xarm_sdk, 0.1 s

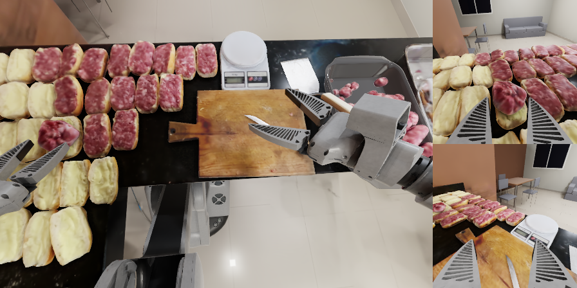R 401 -290 149, 68 57 -47, 64 -77 0, 119. L 368 269 69, 83 -9 -56, -13 -99 -4, 77. Camera 230 -134 494, 27 -6 -96, -8 -100 4
right.set_servo_cartesian([401.2, -289.7, 148.8, 179.9, -61.9, 40.1])
right.set_gripper_position(846)
left.set_servo_cartesian([367.5, 268.8, 69.0, -176.1, -56.1, -10.9])
left.set_gripper_position(545)

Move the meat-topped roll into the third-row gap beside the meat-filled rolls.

right.set_servo_cartesian([401.3, -289.8, 148.5, 179.9, -61.8, 40.1])
right.set_gripper_position(849)
left.set_servo_cartesian([344.2, 265.7, 110.4, -177.4, -55.0, -10.1])
left.set_gripper_position(555)
